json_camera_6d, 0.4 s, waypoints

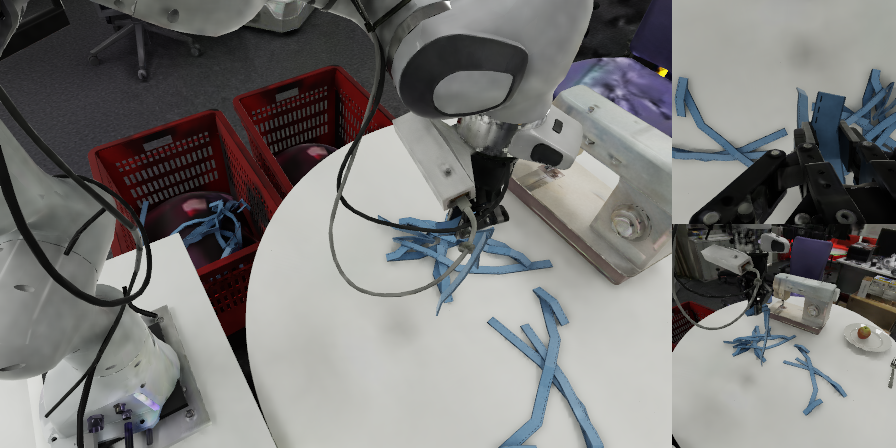R 175 0 660, -3 63 78, -31 -74 59, 21. Camera 843, 0 -64 -77
{"arm": {"position": [0.175, 0.000, 0.660], "rotation": [-0.951, 0.221, -0.217, -0.309, -0.745, 0.592], "gripper": 0.021}}

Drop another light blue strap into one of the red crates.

{"arm": {"position": [0.121, -0.054, 0.670], "rotation": [-0.959, 0.217, -0.182, -0.283, -0.741, 0.608], "gripper": 0.000}}
